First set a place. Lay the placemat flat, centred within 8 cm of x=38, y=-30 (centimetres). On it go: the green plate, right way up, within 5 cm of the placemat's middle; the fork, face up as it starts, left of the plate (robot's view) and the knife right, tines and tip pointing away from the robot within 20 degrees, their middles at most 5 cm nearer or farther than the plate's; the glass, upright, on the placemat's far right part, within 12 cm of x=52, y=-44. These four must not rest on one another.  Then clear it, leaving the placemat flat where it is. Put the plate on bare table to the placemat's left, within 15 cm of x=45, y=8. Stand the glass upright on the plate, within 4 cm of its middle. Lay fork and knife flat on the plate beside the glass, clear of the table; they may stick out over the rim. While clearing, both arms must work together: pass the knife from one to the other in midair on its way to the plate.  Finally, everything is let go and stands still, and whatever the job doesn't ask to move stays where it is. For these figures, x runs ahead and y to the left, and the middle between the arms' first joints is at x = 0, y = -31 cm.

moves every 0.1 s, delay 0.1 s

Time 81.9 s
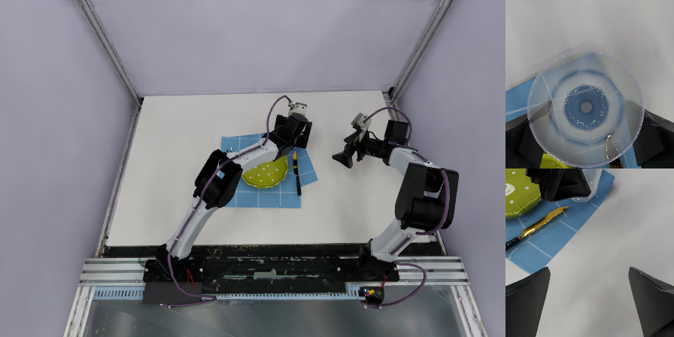C560 R571714396425539554559502581088 L532727421525555580595500470079

L495499506504494499490
L495500504503494499490
L496502502502496500490
L497503501
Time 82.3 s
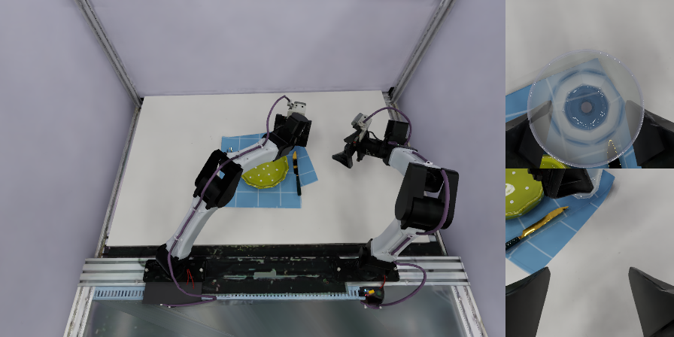C560 R571714396425539554559502581088 L531726423522552583597500474079

L499502500
hold
hold
L501501499
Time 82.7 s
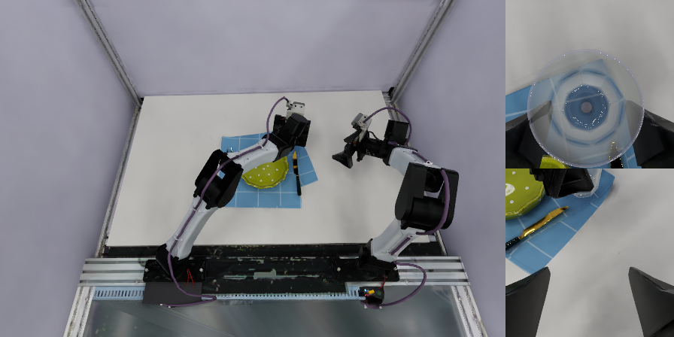C560 R571714396425539554559502581088 L530726423521551583597500475079

L501501499
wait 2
L500501499499500500514
L500501499500500500511
L500501499500500500510
hold
